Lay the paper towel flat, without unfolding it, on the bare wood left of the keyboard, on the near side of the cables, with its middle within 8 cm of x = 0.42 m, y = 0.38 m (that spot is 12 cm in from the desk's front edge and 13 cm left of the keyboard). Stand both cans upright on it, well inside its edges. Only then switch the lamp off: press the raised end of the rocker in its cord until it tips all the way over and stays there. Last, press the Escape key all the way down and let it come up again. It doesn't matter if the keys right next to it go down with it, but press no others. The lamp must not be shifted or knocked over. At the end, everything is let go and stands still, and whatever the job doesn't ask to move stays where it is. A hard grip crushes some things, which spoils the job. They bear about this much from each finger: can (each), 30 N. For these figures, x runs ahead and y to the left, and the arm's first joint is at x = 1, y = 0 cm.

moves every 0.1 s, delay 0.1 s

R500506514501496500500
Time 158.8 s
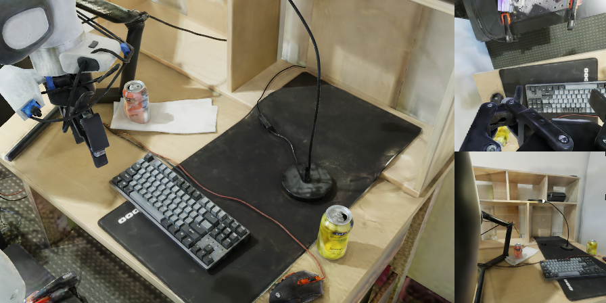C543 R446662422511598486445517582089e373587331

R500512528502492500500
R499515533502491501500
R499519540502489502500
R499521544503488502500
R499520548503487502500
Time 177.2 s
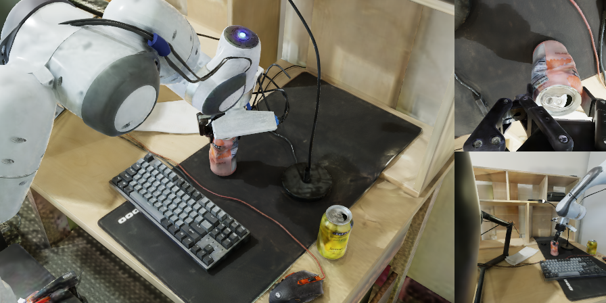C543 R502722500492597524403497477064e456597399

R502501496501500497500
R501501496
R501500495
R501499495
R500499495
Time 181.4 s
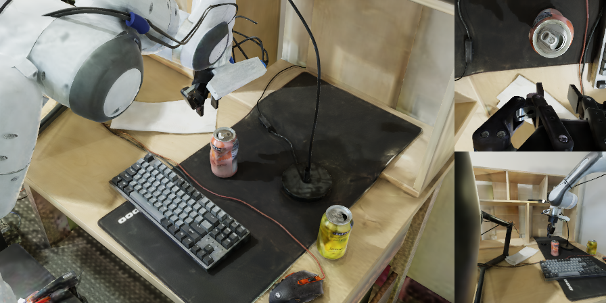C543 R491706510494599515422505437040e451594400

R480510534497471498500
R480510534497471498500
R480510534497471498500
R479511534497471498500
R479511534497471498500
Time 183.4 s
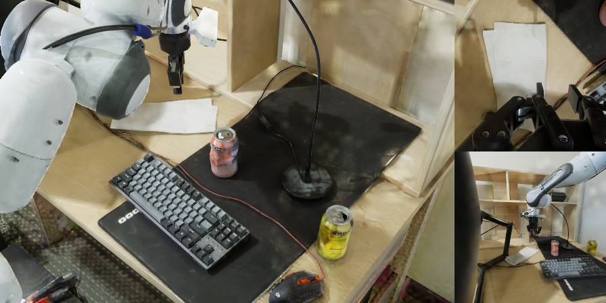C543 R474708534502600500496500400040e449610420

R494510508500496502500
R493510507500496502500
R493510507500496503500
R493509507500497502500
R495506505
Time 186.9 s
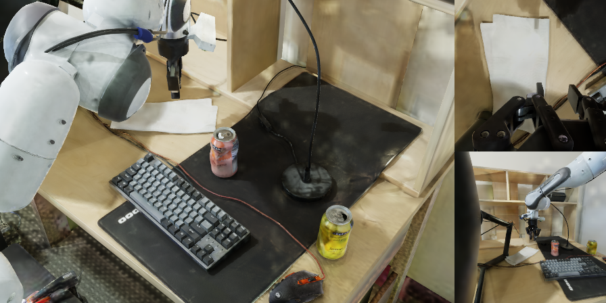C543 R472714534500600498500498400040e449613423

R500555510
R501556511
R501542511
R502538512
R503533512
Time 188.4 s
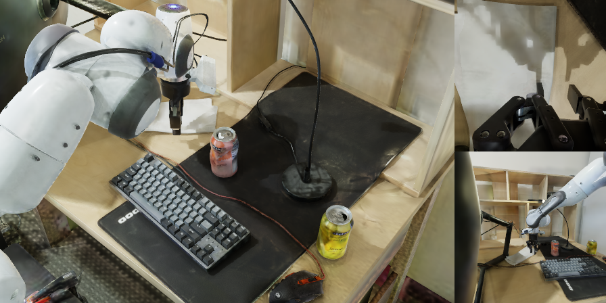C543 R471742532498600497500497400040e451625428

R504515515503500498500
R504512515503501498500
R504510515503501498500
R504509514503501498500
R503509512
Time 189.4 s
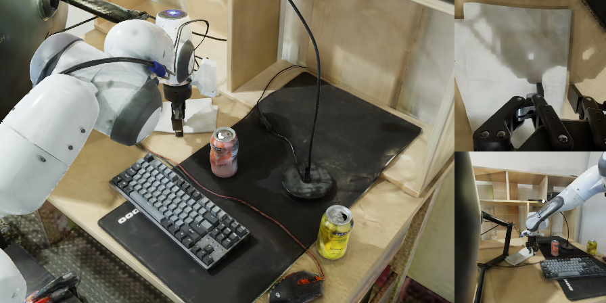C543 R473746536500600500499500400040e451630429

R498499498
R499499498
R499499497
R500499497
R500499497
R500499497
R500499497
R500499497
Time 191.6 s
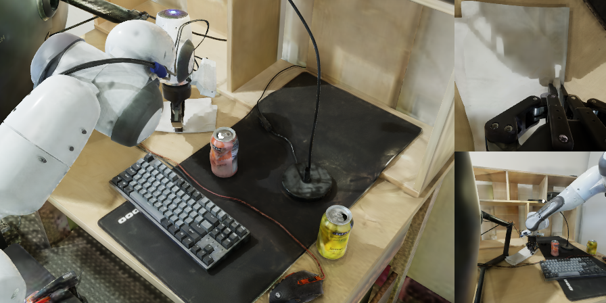C543 R472746536499600500499500400009e452630429

R501506500500500500491
R501506500
R501505500
R501505500
R501505500
R501505501
R501485502
R501465503
R501443504
R500423505
R498409504
R496427502
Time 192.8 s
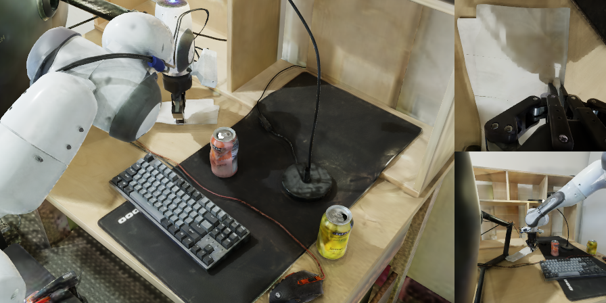C543 R473736537501600500499500400008e451626428

R495428500
R494430499
R493424500
R483421493500507502491
R472422485500514502491
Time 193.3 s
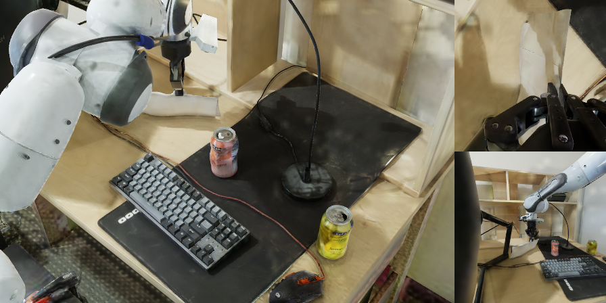C543 R473713538502600500499500400008e448616425

R462441474500521502491
R456459465499525502491
R454476458498528501491
R455485457499529501491
R456488458501530500491
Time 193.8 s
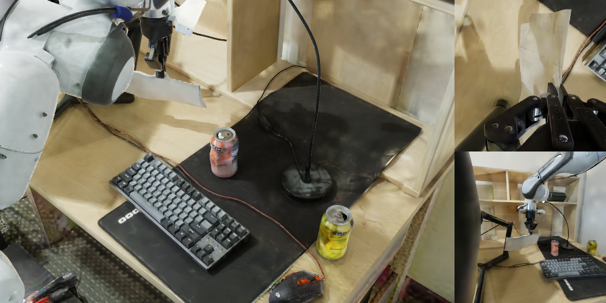C543 R462699533500600499474499403008e443603418

R457488458502531500491
R458487458502531499491
R459485458502531499491
R460485459502531499491
R460484460502531499491
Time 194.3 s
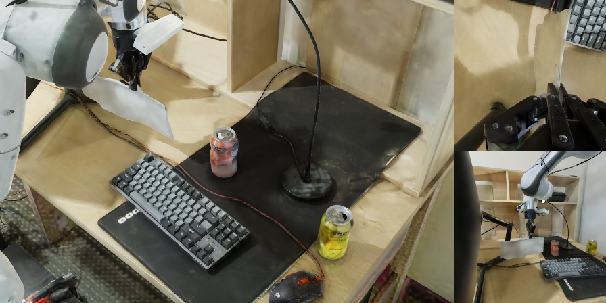C543 R447699521499600498442498419008e436592410

R459485461502531499491
R458485462502531498491
R457485463502530498491
R457485464503530498491
R458487465503530498491
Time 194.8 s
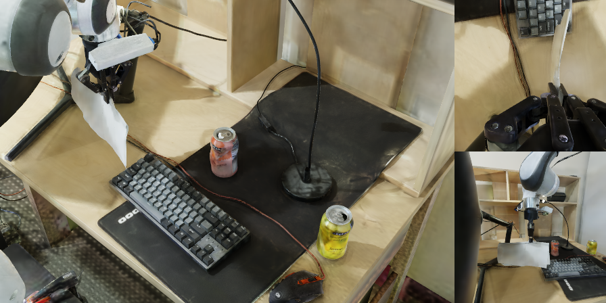C543 R433699509498600497417497445008e427583402

R459489465503530498491
R466502470503524498491
R472515477503518498491
R479524483503514499491
R478529488503509500491
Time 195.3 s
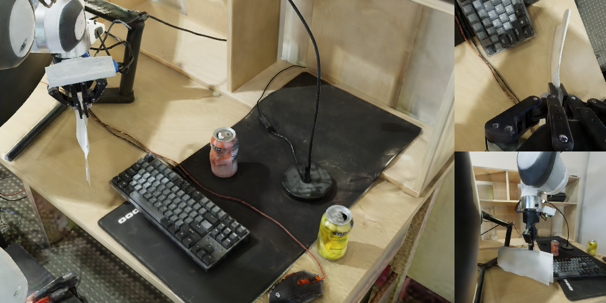C543 R420703498499600498404499471008e419579396

R476531493503506499491
R476528498502503499491
R469524499502502499491
R464521499502502499491
R461518499503502499491
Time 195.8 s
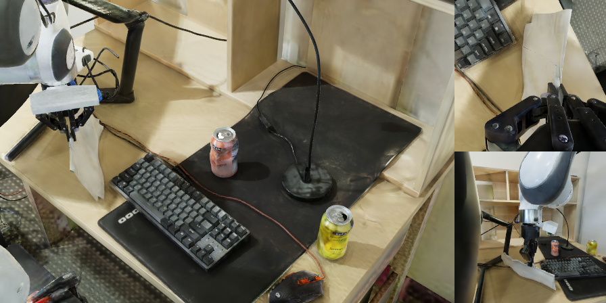C543 R412716493499600498403498475008e420580399

R462521498503502499491
R465526498503502499491
R470529499502502499491
R477534501502502499491
R483534504
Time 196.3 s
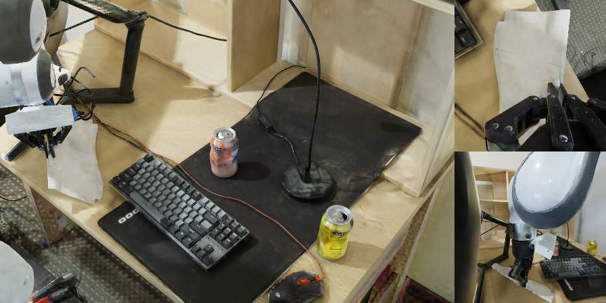C543 R398726490499600498403499475008e419583405

R487531506502502499491
R490526507502502499491
R493517509503502499491
R495512512503502499491
R497508513503502499491
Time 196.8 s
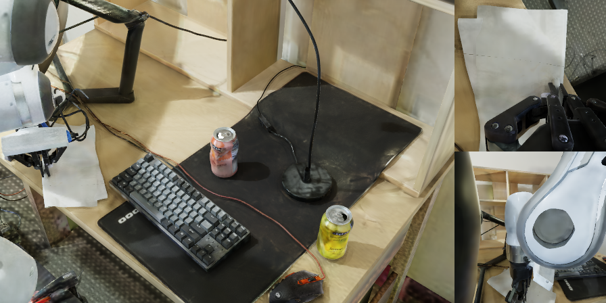C543 R394739487499600497403499476008e420589413

R498506514503501499491
R498506514503501499491
R498506514503502499491
R497506514503502499491
R497505514503502499491
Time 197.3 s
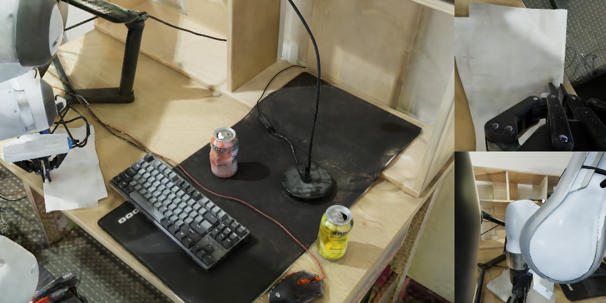C543 R394743487499600498403499476008e420591416

R497503514
R498500513
R498498513
R499496513
R499495514
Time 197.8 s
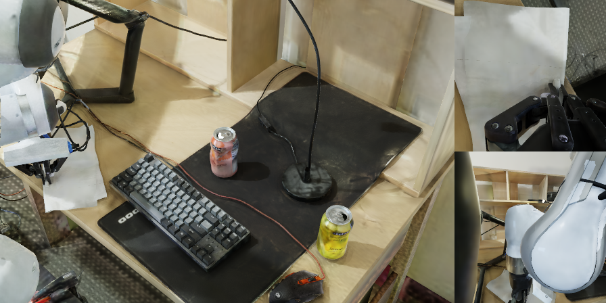C543 R393745487499600498403499476008e420593418

R499495514
R499495513
R499496511
R499497507
R500499503
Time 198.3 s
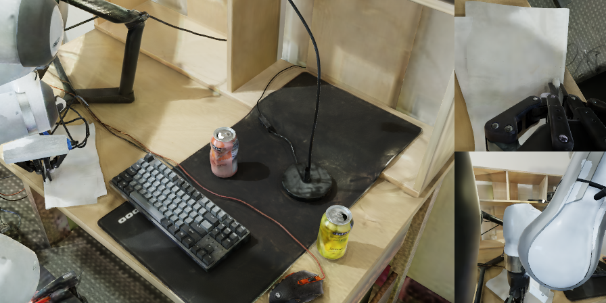C543 R393744490500600500403500477008e420593418

R500500501
hold
hold
hold
R500500499499500500531
R500500499499500500531
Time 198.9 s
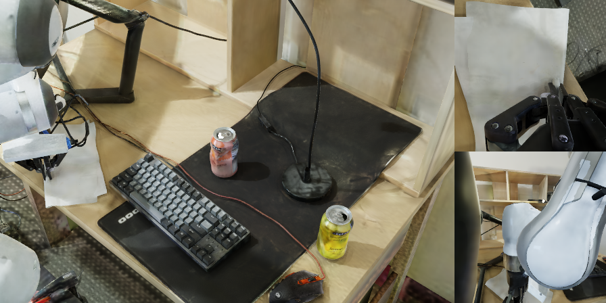C543 R393744491500600500403500477009e419593418

R500500499499500500530
R500500499500500500521
R500499499500500500512
hold
hold
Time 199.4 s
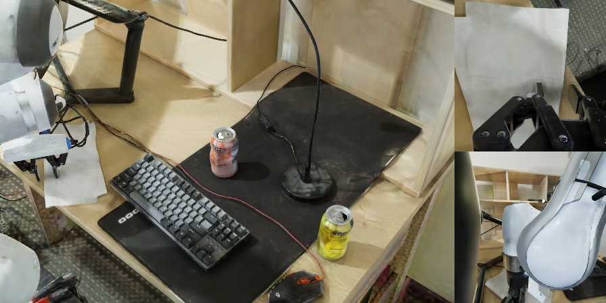C543 R393744491500600500403500477040e419592417

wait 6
R504480500
R508460501
R523447502500500501540
R539440499501499500540
R550450496501498500540
R553464490501498500537
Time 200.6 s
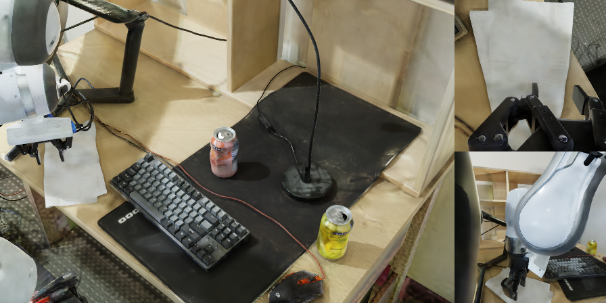C543 R399732495499600503402500478056e421588411

R549476488500498500528
R545482488500498501519
R543483490501498501510
R541483491
R542482492502499501500
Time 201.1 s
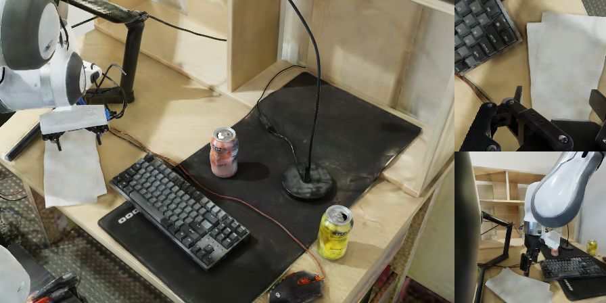C543 R418724495499600506402500478089e424583403

R543482493
R542482494502499501500
R542482494502498501500
R542482495503498502500
R541482497503498502500
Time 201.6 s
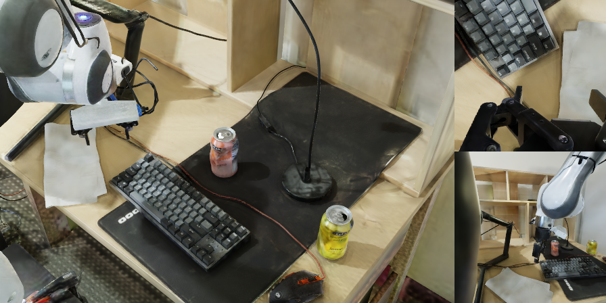C543 R435719495499600510402501479089e427581398

R542481499503498502500
R542481501503498502500
R541481501503498502500
R541482501502498502500
R542482501502498502500
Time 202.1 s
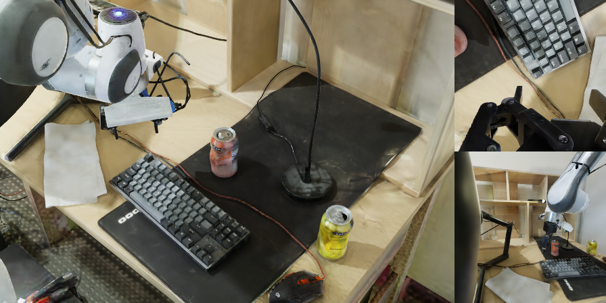C543 R453714495498599515402502478089e430580395

R541483501502498503500
R542485502502498503500
R543487503502498503500
R542490504502498504500
R543494505502498504500
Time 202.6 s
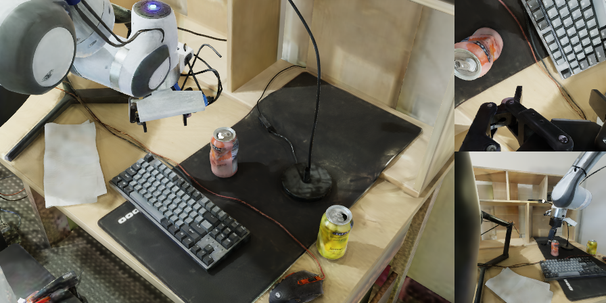C543 R470709495499598518402503478089e433581393

R545498506503498504500
R545500506503498505500
R544503507503498505500
R541505507503498505500
R536506508503498504500
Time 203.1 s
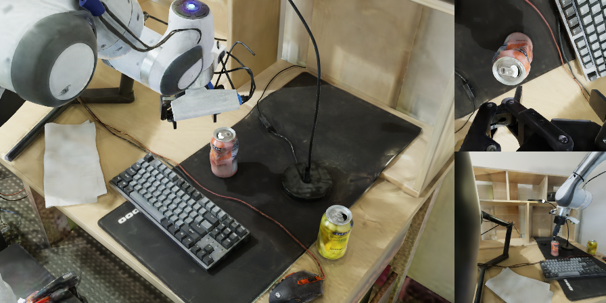C543 R487707496498598521402503479089e440583392

R530506507502498504500
R521505506502498504500
R517503506501498504500
R514502505501498504500
R513502504501498504500
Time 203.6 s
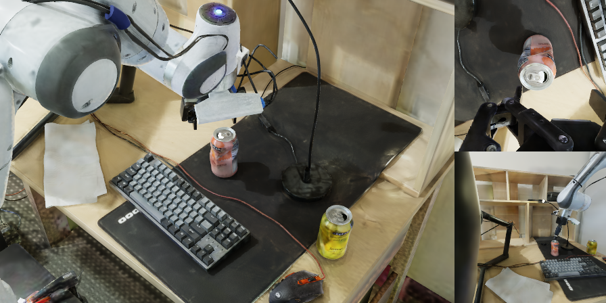C543 R497708497497597524402503479089e446587393

R512502503501498503500
R511503502501498503500
R511503502501498503500
R510503502501498503500
R509502502501498503500
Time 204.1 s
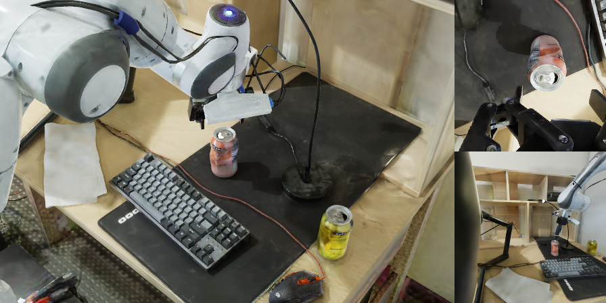C543 R501709497497597525402503479089e448588394

R506502502501498503500
R503502501500498503500
R502501501500498503500
R501501501500498503500
R501501501500498503500
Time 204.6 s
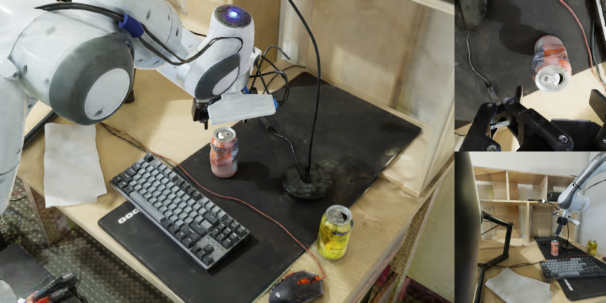C543 R503709498497597525402502479089e450589394

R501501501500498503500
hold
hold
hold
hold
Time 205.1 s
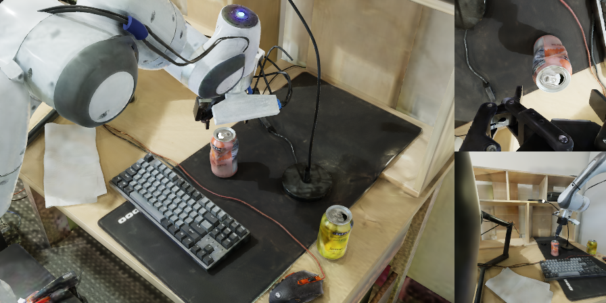C543 R503709498494597525403500477089e451590394

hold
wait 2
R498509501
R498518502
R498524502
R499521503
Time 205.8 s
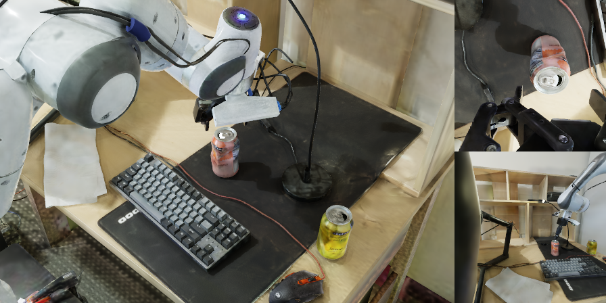C543 R502711498492597524403498477089e452591395

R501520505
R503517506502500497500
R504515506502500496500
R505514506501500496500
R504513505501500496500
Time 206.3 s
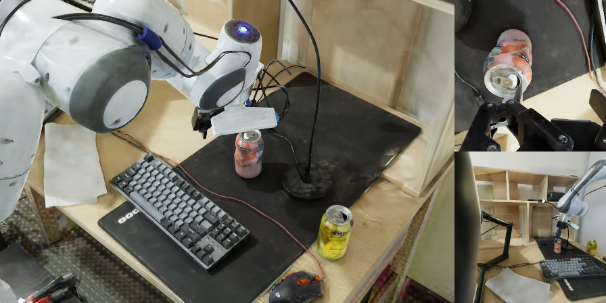C543 R501718498490596524403496477089e454593396

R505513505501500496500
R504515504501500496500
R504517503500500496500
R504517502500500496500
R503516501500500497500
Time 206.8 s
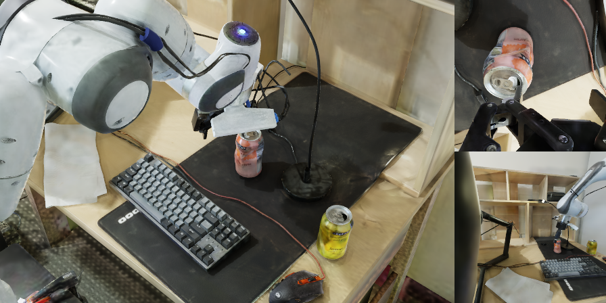C543 R501718499491596526403497477089e454594397

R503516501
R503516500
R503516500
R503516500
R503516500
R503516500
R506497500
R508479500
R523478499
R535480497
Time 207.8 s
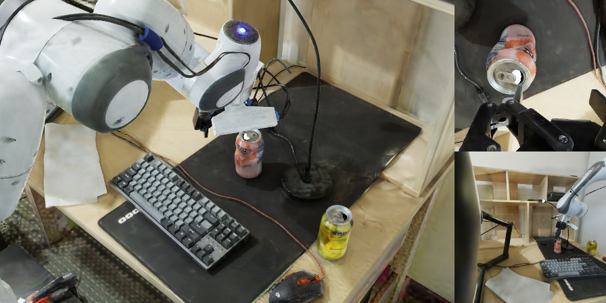C543 R503717500492596526403498477089e455594397

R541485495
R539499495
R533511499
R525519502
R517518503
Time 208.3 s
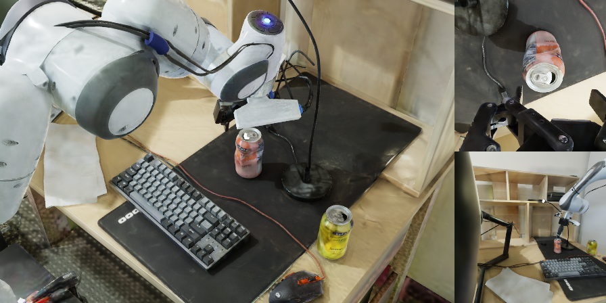C543 R515712499493596526403499478089e457596396

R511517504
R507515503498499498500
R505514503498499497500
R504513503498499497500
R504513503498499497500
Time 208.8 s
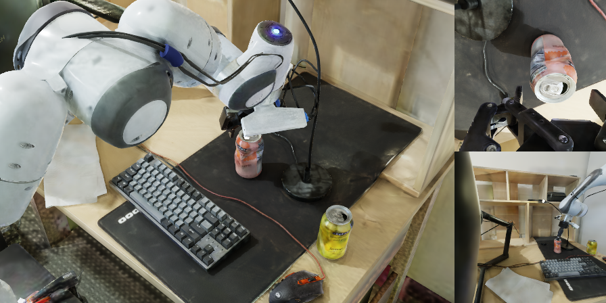C543 R517718499491596526403497477089e461600397

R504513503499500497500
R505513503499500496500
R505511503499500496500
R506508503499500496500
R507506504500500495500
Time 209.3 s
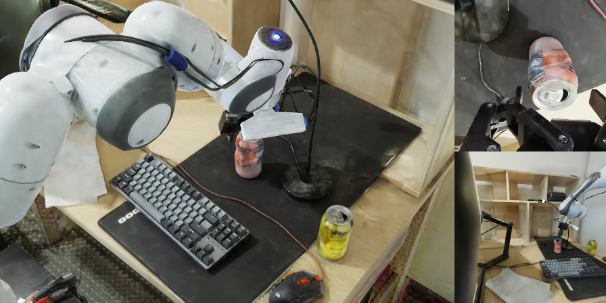C543 R516721499490596525403496477089e462602398

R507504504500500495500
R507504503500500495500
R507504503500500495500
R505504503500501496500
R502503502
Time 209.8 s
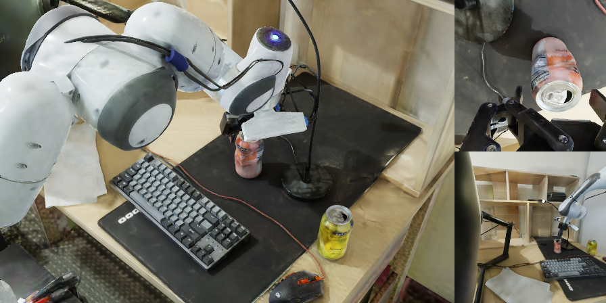C543 R518722500492596526403499476089e462602399

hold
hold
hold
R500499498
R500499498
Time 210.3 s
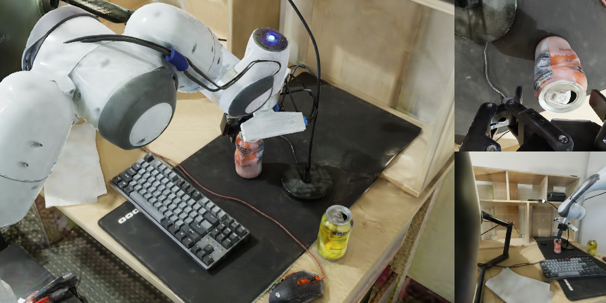C543 R518723501494596526403500477089e462603400

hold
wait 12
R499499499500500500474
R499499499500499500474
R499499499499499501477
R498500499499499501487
